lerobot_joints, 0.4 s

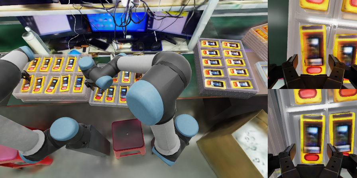R joints -134 -69 107 -129 -90 57, 291 194 76, 0 0 -100, -18 -98 -1, 63. L joints -148 -83 115 -122 -90 28, 339 680 135, 0 0 -100, 9 -100 0, 62. Camera -171 -40 925, 48 -1 -88, -3 -100 0
{"right_j1.pos": -133.6, "right_j2.pos": -68.8, "right_j3.pos": 107.3, "right_j4.pos": -128.9, "right_j5.pos": -89.9, "right_j6.pos": 56.9, "right_grip.pos": 74, "left_j1.pos": -147.5, "left_j2.pos": -82.6, "left_j3.pos": 114.7, "left_j4.pos": -122.2, "left_j5.pos": -90.0, "left_j6.pos": 27.6, "left_grip.pos": 73}

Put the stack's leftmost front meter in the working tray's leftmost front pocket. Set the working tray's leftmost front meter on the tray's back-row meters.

{"right_j1.pos": -133.7, "right_j2.pos": -68.2, "right_j3.pos": 107.5, "right_j4.pos": -129.3, "right_j5.pos": -89.8, "right_j6.pos": 57.3, "right_grip.pos": 74, "left_j1.pos": -147.6, "left_j2.pos": -82.1, "left_j3.pos": 115.2, "left_j4.pos": -122.8, "left_j5.pos": -90.0, "left_j6.pos": 27.2, "left_grip.pos": 73}
